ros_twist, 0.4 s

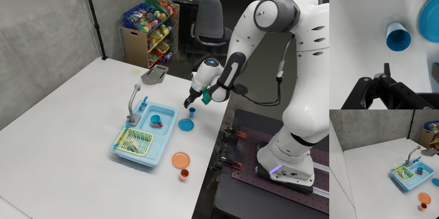R 472 -240 103, 24 -6 -97, 27 96 1, 66. Camera 295 543 907, 27 -62 -74, -92 -40 0

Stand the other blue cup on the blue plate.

twist: {linear: {x: 0.150, y: 0.175, z: 0.105}, angular: {x: 0.09, y: 0.21, z: -0.18}}
gripper: {position: 0.079}
